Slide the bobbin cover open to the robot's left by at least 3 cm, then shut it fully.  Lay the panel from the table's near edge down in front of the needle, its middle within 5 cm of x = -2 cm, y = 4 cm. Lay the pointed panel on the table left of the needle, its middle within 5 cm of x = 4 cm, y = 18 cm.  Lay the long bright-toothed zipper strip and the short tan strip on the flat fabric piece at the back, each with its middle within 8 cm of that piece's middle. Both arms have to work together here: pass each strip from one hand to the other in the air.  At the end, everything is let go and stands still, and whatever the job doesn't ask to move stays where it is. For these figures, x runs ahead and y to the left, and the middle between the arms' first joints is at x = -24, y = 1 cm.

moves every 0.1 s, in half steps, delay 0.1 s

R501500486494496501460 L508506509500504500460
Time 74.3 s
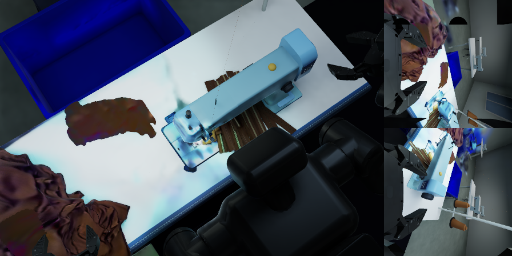C571 R601816424432557546556499583108e642829333 L416818295484557580598498521108e488823213

R502500474490492503460 L517514518500508500460
R505504444480486503460 L540532540497520500460
R504506415470480503460e552450464 L558544559497528500460
R495516394461480498471e560436453 L577556578497534500460
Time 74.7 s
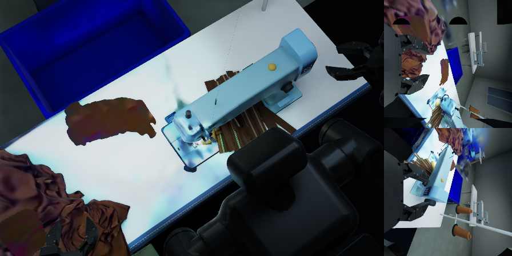C571 R600816417428559537550507586073e645827332 L419821299489558581599499515072e489823213

R491528383456484495482 L583564585497536500460
R469540394459488494491 L593566590496538499460
R459546412464496495500 L593564590496538499464
R460538440475498496500 L595562589496538499476
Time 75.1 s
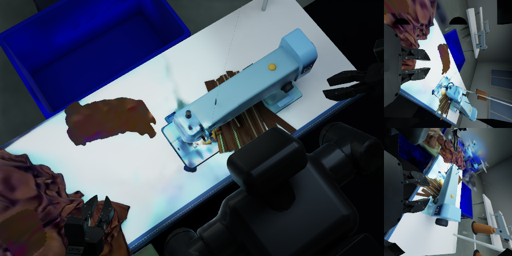C571 R596822393426566508540534585046e655815324 L437834318510560580599500487017e487823213

R470528463485500496500e533446480 L595562589496536499490
R478522479488504496500e539434482 L595558589494532501500
R478520479488506496500e537436488 L597556588496530502500
R471524476487508498500e529448492 L599552587496526502500
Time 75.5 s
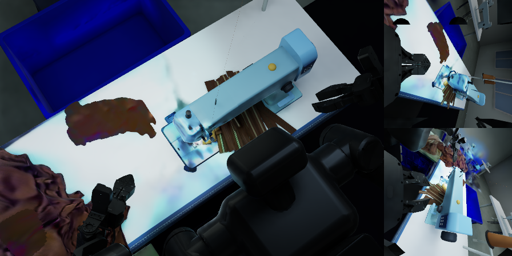C571 R590828386426568501540543581045e658809321 L455846336527563573594501465000e475823218

R468528476487508498500 L599552587496524499500
R463532480487508498500 L599552587494524501500
R455538484487510500500e513476502 L596556585494522501500
R439550484483514502500e518454489 L589556577496518502500
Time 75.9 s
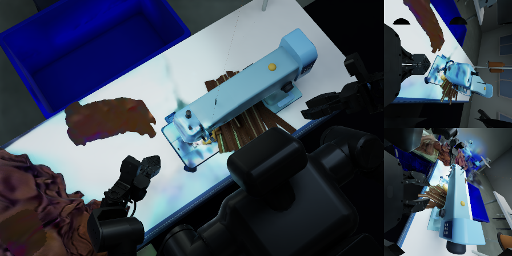C571 R582834383428569501546548575045e662803321 L474857354537565566587501450000e463827230

R428564479479518502500 L581558571497516500500
R413576472480520500500 L565552557497512500500
R402580471483522500500 L548546543497506500500
R393574459487520498500e497518528 L528534526
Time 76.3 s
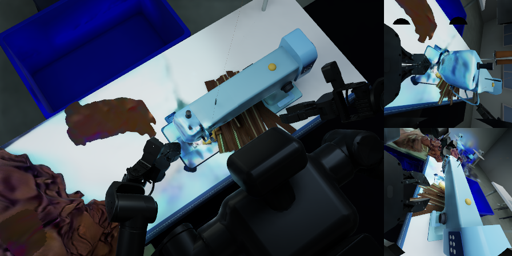C571 R567847382428569506557554562045e664799321 L488868367542567561582500443000e459832244

R390570457492518494500 L518524516
R396552452500510487500 L507512508
R401536448506504482500 L503504502
R422512451514496475500
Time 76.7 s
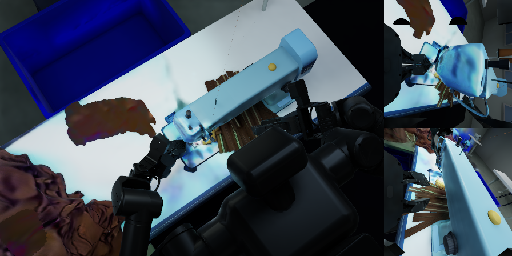C571 R549861377437576515571548552045e661806331 L491872369543567560582500442000e460834248

R437494450515488474500
R450484460516482472500
R456484465516480472500e390576613
R465490476514482478500
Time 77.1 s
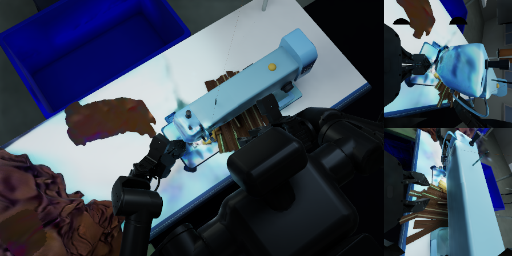C571 R540862370455587521576524560045e649819353 L491872369543567560582500442000e460834248

R470496483512486484500
R484510495514492488500e463440642
R504522508520494487500e470430623
R509532512520498493500
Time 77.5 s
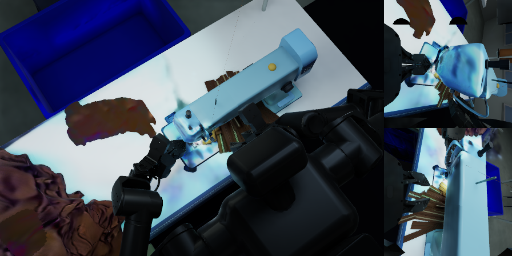C571 R536862367463589527574511567045e636820374 L491872369543567560582500442000e460834248

R513540520521504498500
R514538511513506500500
R516530502507504500500
R509516502
